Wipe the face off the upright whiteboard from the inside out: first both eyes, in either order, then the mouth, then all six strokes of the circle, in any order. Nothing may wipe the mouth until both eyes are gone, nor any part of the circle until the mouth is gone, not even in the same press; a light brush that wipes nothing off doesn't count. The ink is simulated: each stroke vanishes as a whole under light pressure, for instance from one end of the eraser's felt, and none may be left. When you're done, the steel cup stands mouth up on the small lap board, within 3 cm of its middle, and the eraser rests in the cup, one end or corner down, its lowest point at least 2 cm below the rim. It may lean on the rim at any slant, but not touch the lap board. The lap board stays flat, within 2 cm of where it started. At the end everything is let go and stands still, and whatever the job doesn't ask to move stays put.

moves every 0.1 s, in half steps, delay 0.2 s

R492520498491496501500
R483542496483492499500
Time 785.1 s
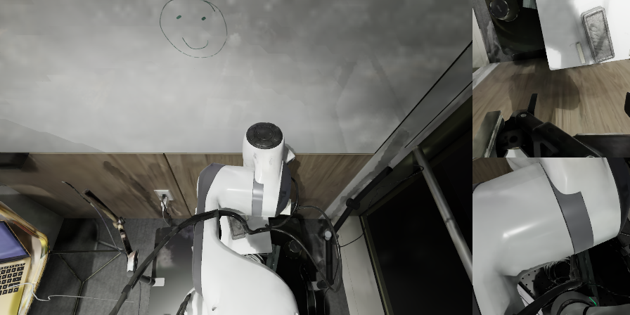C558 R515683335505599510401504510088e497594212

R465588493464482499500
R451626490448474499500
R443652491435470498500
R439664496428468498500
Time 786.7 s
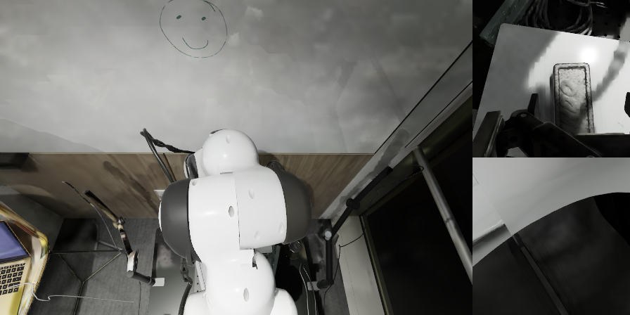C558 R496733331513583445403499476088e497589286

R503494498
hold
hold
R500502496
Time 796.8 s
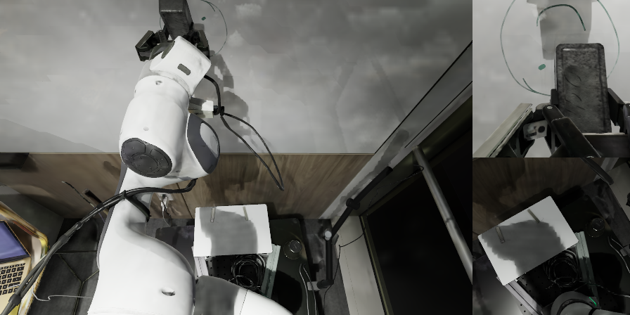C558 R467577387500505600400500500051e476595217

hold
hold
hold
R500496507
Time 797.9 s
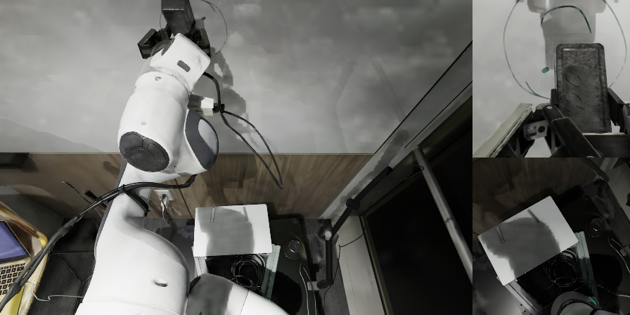C558 R468577391503506600400501503051e473594221

R497474537
R498472527
R497470521
R498468520
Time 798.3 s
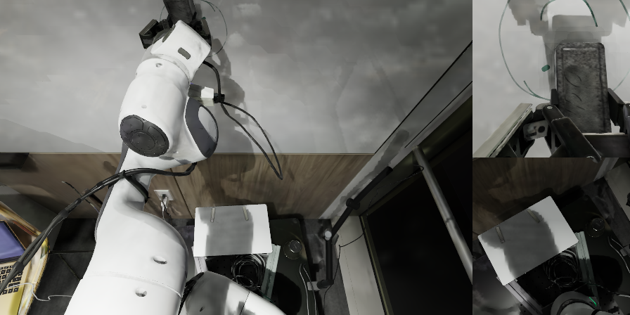C558 R468576395503506600400501503050e472593225

R500466519
R502468518
R504468514
R505470511
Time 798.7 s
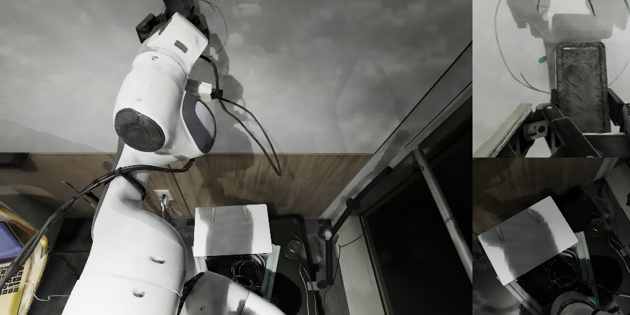C558 R467572395503506600400501503050e472592225

R507474496
R506480480
R508492471
R512502467499498498490
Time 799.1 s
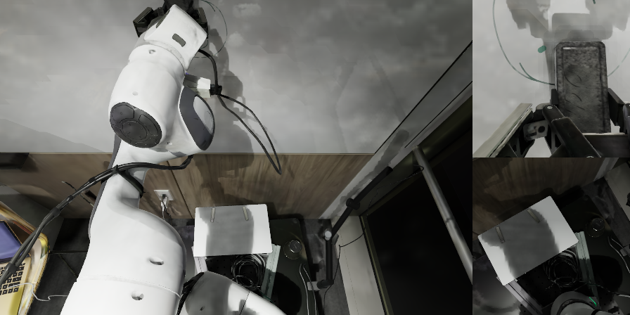C558 R467569395503505600400500503050e473592224

R524524478499494498490
R534542493499492498490
R538548507499490498490
R535548518499488498490
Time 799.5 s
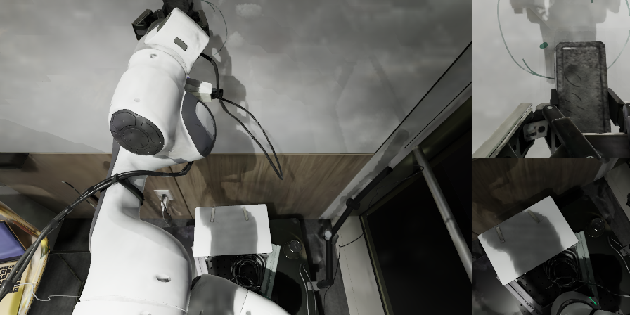C558 R469571391501506600400499501050e477593222

R522532531501490497490
R509516541500492496490
R499500543500494496490
R496488543501494494490
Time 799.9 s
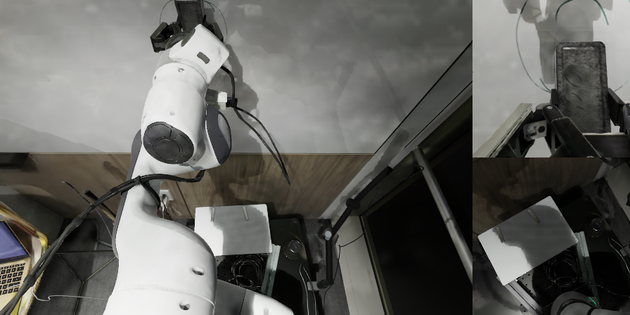C558 R474577393498506600400498498050e482591222

R496476535502496496490
R496472528502496496490
R498470523501496494490
R500470519501498494490
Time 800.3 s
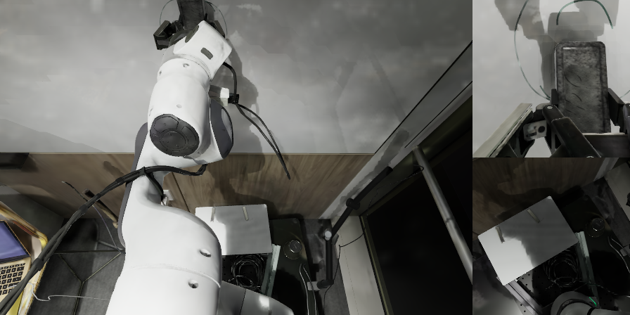C558 R473576396497507600400498497050e483589225

R499470517
R499470517
R501474513
R503476508
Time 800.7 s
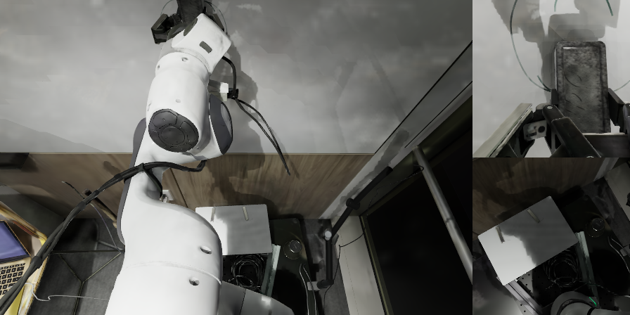C558 R473573396497505600400498497050e483589226

R504482491497498495490
R503488475497498495490
R499482465497500495490
R495476458499502494490
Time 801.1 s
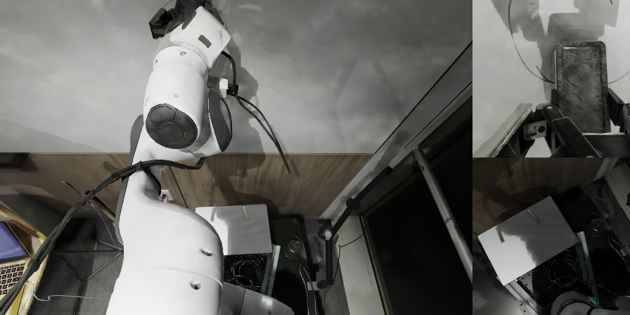C558 R473570395496505600400498496050e484589225

R492470465499506494490
R490466473497508495490
R492478486498508497490
R496484498498506497490
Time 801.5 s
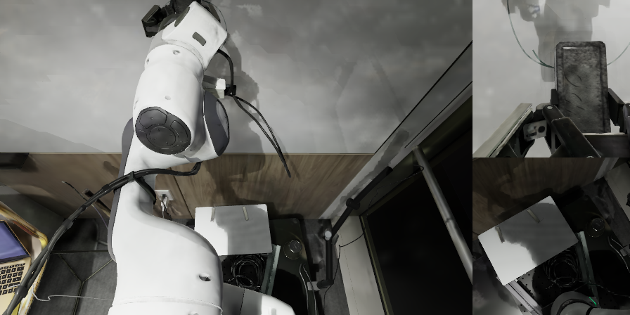C558 R471565389497505600400499497050e484591220

R504492507
R507496512
R507494512
R506494510
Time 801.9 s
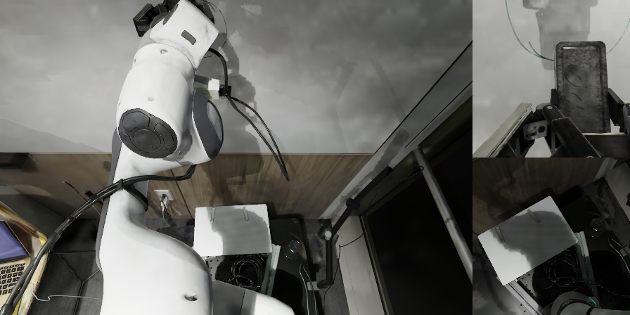C558 R470564387498505600400500498050e482593218

R504494510
R501496509
R498498508
R499500506
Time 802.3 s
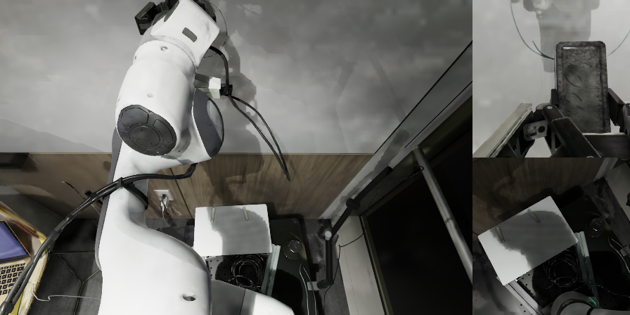C558 R471564388500506600400500500050e482592219

hold
hold
hold
hold
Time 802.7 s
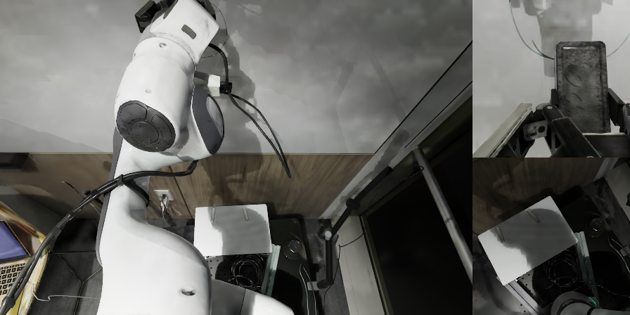C558 R471564389500506600400501500050e481592220

hold
R500512500
R500526500
R500558500503500501490
R501586502506500501490
R501606502507500500490
R503616498507500500490
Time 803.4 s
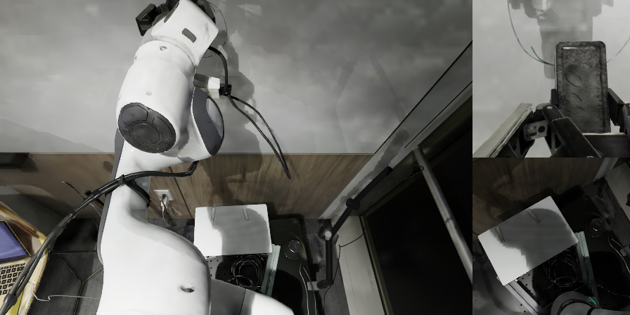C558 R470568390500506600400500500050e480592220

R506608501507500500490
R507596503508502502490
R508566514508502502490
R509538522507502503490
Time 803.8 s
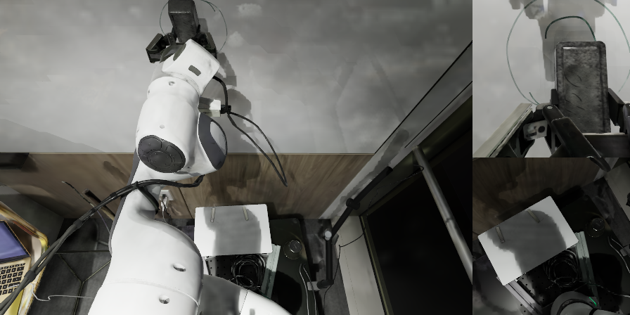C558 R469585392499504600400501499050e475592223

R510510527506502501490
R508494528
R504480521507500503490
R501472513507500503490
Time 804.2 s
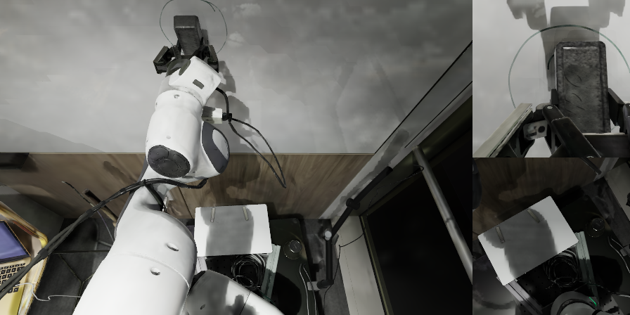C558 R470591396500504600400502500050e471592227

R501470509
R501466506
R502466503
R504468502
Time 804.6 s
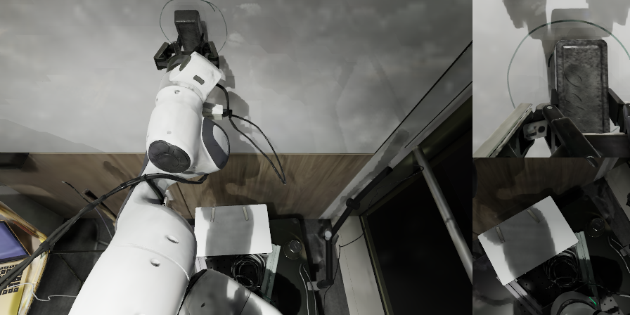C558 R470588397500503600400501500051e471592229

R506474487
R509478473
R508476460
R508474448
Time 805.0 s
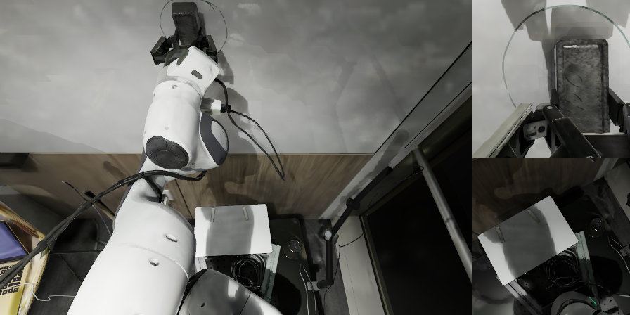C558 R470585397500501600400501500050e472592228

R506466449
R508462455
R509476466
R509486476
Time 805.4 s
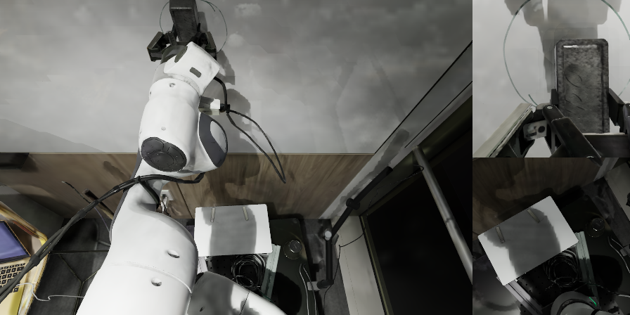C558 R469580392500501600400499500050e473592224

R508496486
R507500489
R508500490
R508500490
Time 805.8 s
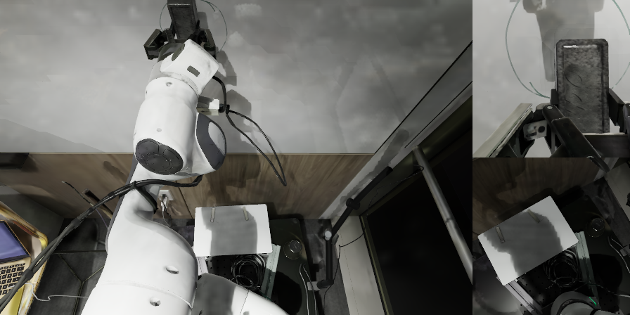C558 R470578391500501600400499500050e474593222

R505502490
R504502491
R503504493
R503504493
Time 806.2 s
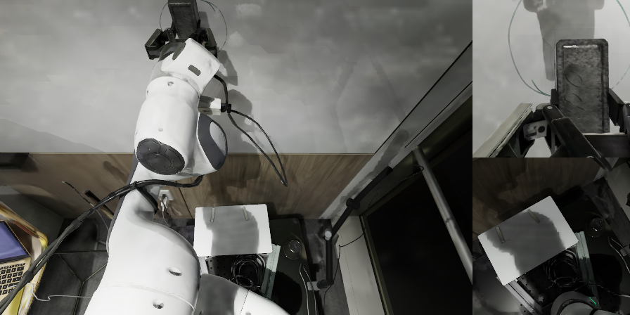C558 R470577390500501600400501500050e475593221

R502504496
hold
hold
hold
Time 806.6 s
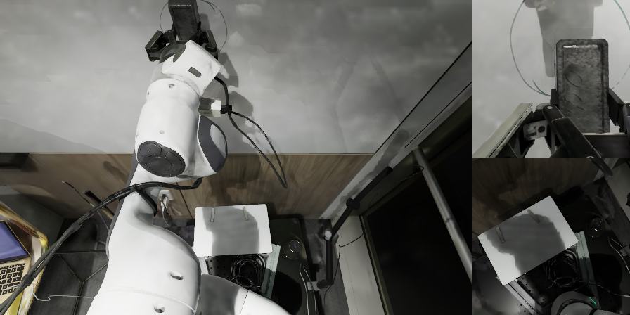C558 R471578389500501600400500500050e475594220

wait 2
R510504505496500500490
R521508508493500500490
R546514516486502500490
R565522525479502501490
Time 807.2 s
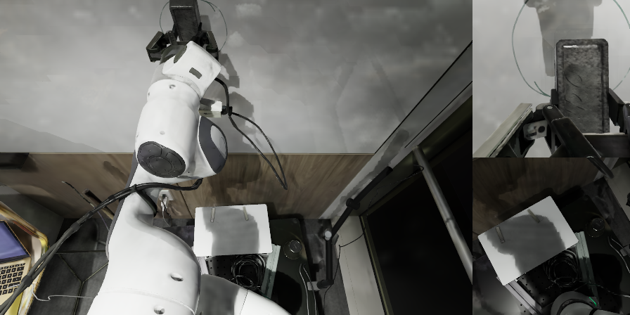C558 R472579389501503600400500501050e477593220

R578528534477502500490
R581528539474500500490
R577524544476500499490
R572520547477500498490
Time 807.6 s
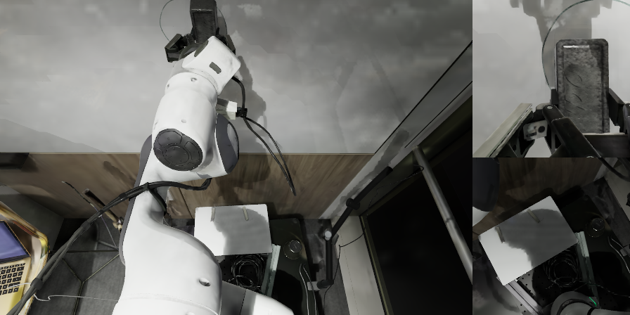C558 R484583391504514599400499504050e483592220

R551512551482500497490
R533506553486500497490
R510498555492498495490
R499494555
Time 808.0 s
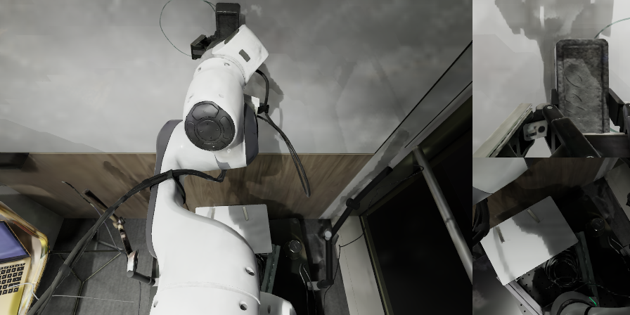C558 R494587395504524597400498505050e491589223

R487492548
R480492543
R469492533
R462492526
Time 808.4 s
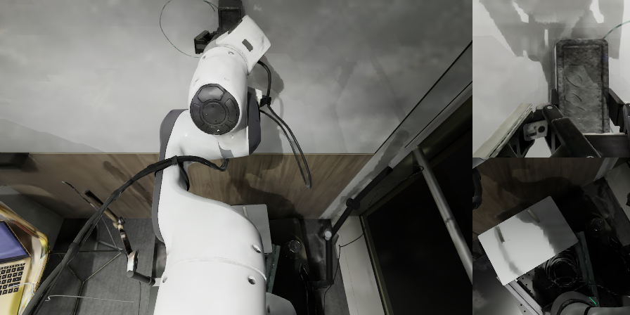C558 R493588400503526596400499504050e491587227

R462494519
R461496517
R461504517
R463508516
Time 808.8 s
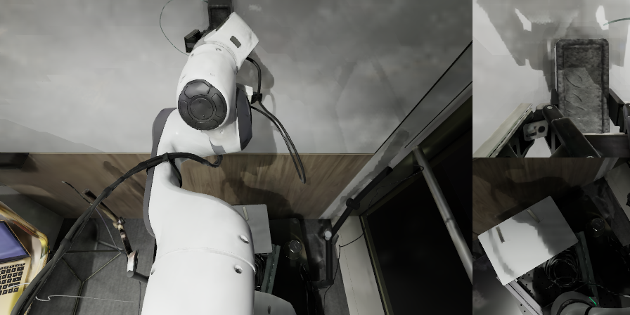C558 R486588401502526596400500502050e489587228

R464518513
R461528513
R456536513
R454540512
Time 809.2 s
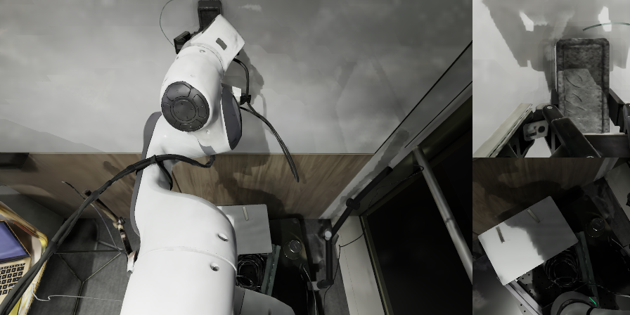C558 R481590401503527596400500503051e485588229

R451534512
R451526512
R448514511
R446504512
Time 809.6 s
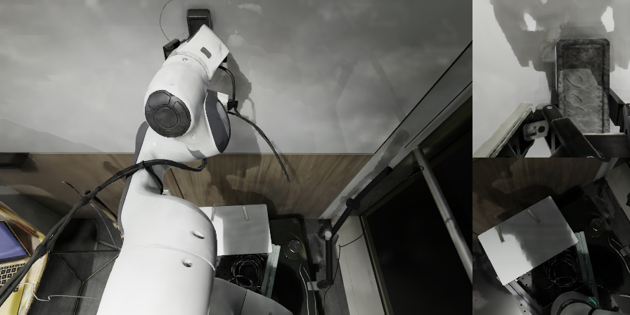C558 R473595401503528596400501503051e480589229

R449488513
R456470513506502501490
R466450514506504501490
R475438516
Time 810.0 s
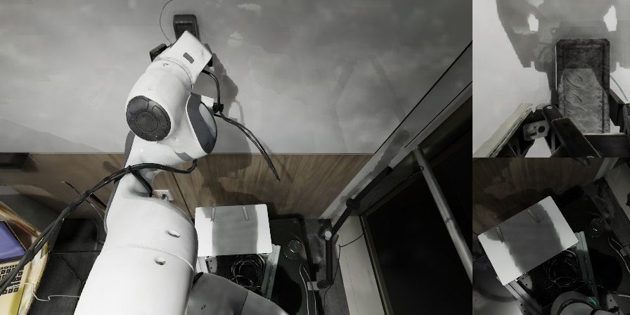C558 R465596401503527596400501502051e476590229

R477438516
R477440516
R477456516
R477468516
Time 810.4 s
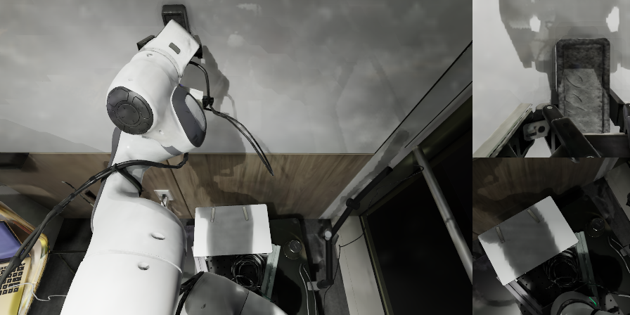C558 R461590401503527596400501503051e475590229

R478480514
R476486515
R476486510
R476488508
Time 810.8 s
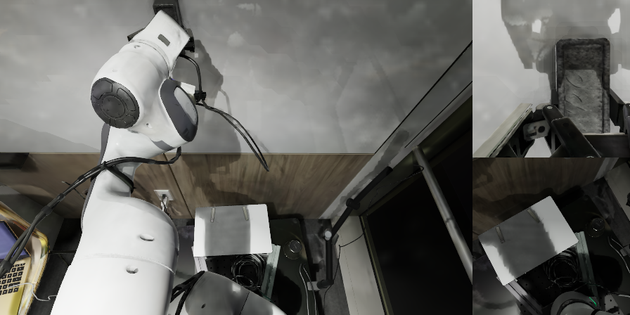C558 R457587401503526596400501503051e473590230

R481486493
R486484478
R479482452508502502490
R470484429514502503490
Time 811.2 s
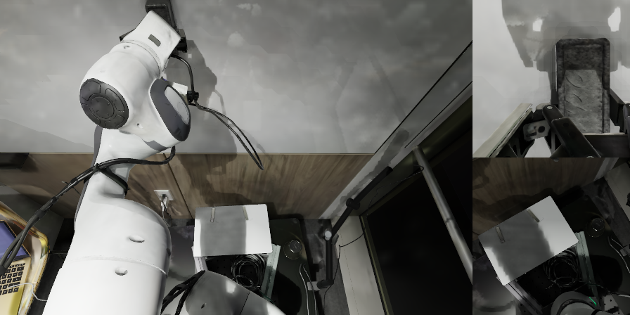C558 R453587400503526596400501503051e472592228

R458486402523500502490
R451486380530498503490
R456490384533498503490
R464494393530500503490
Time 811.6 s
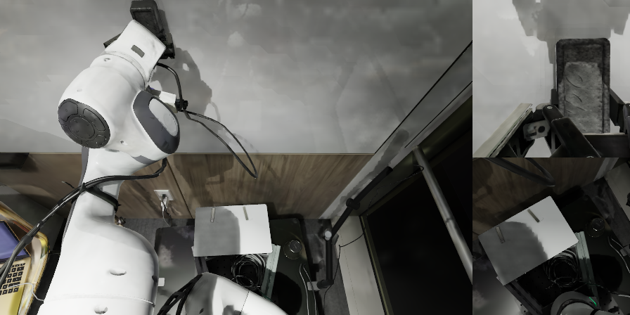C558 R446584390500519598400502500051e470597219

R482498429521502503490
R496500463514502503490
R503498486509502504490
R503498501506500506490
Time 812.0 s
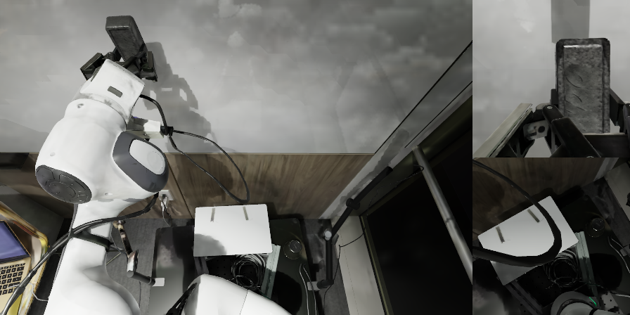C558 R441584376500509600400502500050e466605208

R499498506505498504490
R497496507505498504490
R498496508
R498498508
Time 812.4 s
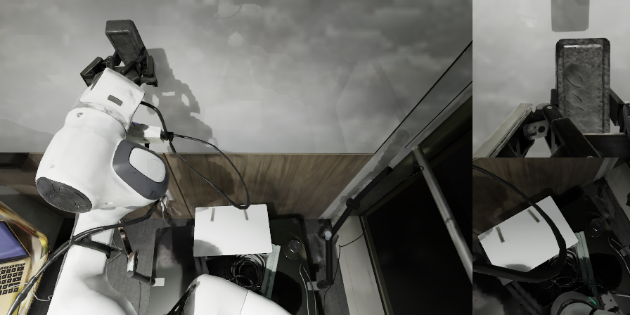C558 R441584375500507600400501500050e465607206

R497500507
R496500505
R495500503
hold
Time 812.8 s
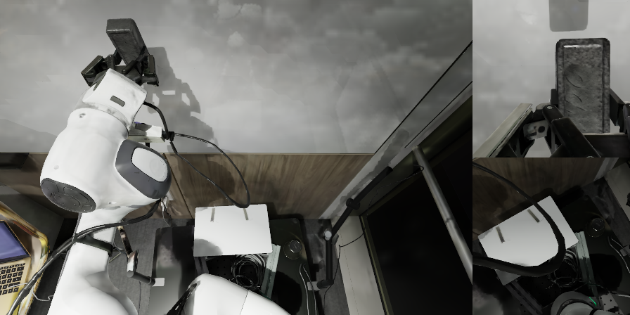C558 R441584376500506600400500500050e464607207

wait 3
R502524496493500500490
R505550492485498498490
R514612482469496496490
R523664469455494492490
R533700458444492490490
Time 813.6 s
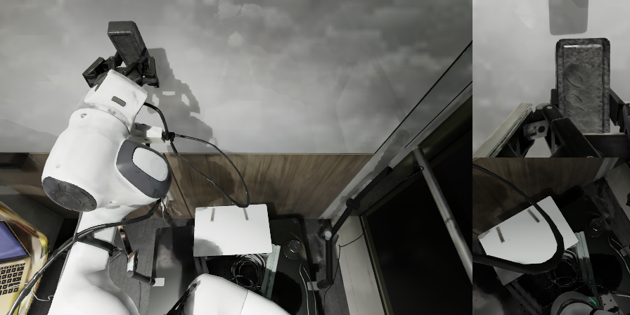C558 R441588376500511599400500500050e467606206

R536716452440492490490
R537720446436490488490
R535718443433488487490
R535714436426486487490
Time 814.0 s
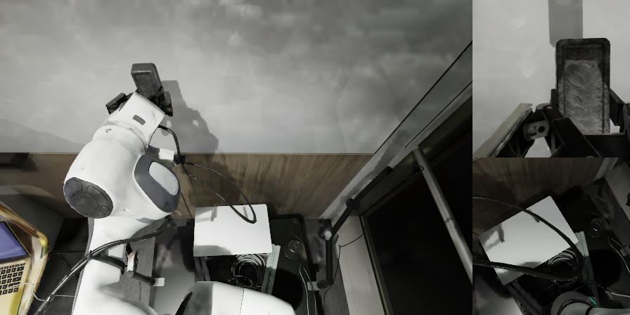C558 R446617371499538593400502498050e479603204

R534712429423486489490
R531710422415484489490
R529710414412484491490
R526708409409482490490
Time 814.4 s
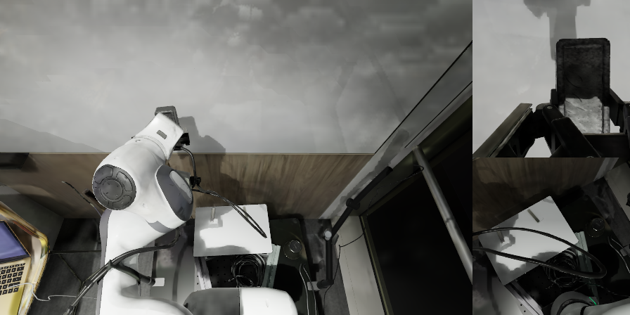C558 R452648363500568573400507493050e492598207

R524704405408482492490
R521702405410482492490
R518696404414484495490
R515690406420486496490
